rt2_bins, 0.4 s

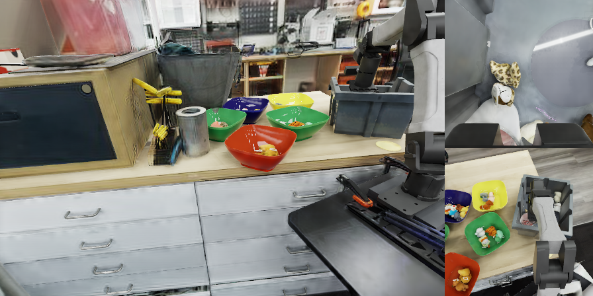R 343 -228 82, 19 -13 -97, -57 -82 0, 7. Camera -182 564 386, 82 -33 -48, -41 -91 -6

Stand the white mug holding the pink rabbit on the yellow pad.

0 129 124 148 121 117 127 255
